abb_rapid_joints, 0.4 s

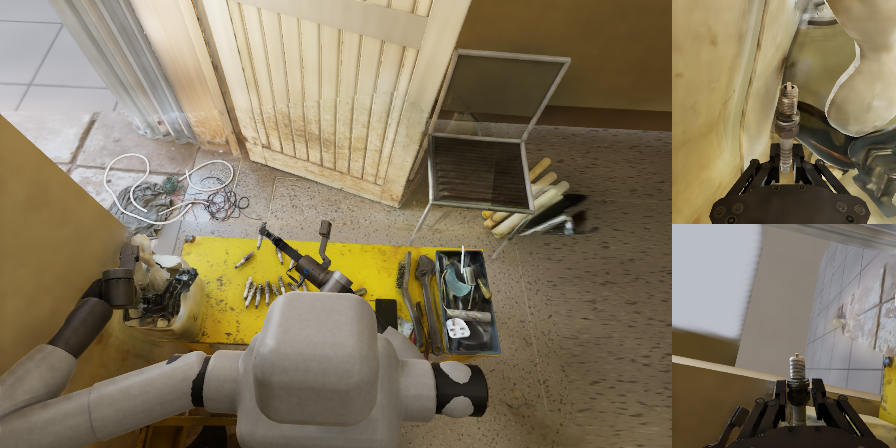R joints 5 5 -46 -94 82 9 -1, 410 183 310, 60 80 2, 22 -14 -97, 23. L joints -64 115 90 -124 -120 50 45, 206 520 237, 9 27 -96, 22 -94 -25, 11. Camera -38 -11 1284, 44 -1 -90, 3 -100 2
T_ROB_R: MoveAbsJ [5.2,5.1,-46.1,-94.3,82.4,9.4,-1.0], vmax, fine, tool0;
T_ROB_R: g_MoveTo 23.4;
T_ROB_L: MoveAbsJ [-64.4,115.2,89.8,-124.0,-119.9,50.1,44.9], vmax, fine, tool0;
T_ROB_L: g_MoveTo 11.4;

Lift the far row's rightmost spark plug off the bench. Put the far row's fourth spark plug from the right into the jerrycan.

T_ROB_R: MoveAbsJ [5.7,3.7,-48.3,-91.6,82.8,5.2,3.7], vmax, fine, tool0;
T_ROB_R: g_MoveTo 0.0;
T_ROB_L: MoveAbsJ [-63.9,113.8,92.2,-122.7,-117.4,48.0,43.2], vmax, fine, tool0;
T_ROB_L: g_MoveTo 0.0;
